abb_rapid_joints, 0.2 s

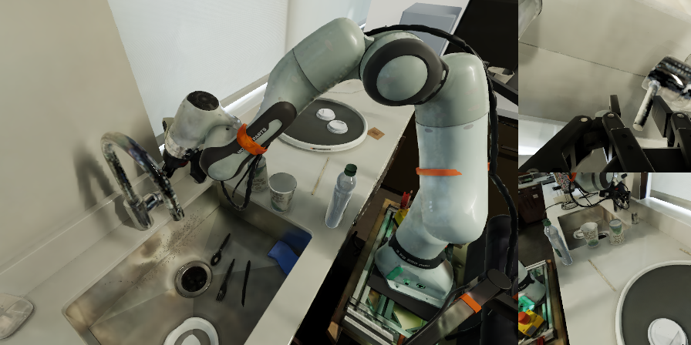R joints 3 26 19 -108 -23 164 16, 707 275 270, 49 20 -85, -36 93 2, 36. Camera 138 558 824, 42 -59 -68, -81 -58 0
MoveAbsJ [2.5,26.2,18.6,-107.8,-22.9,164.5,15.8], vmax, fine, tool0;
g_MoveTo 36.1;

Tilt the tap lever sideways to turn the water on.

MoveAbsJ [1.2,25.9,18.7,-109.1,-23.2,165.7,14.0], vmax, fine, tool0;
g_MoveTo 37.2;
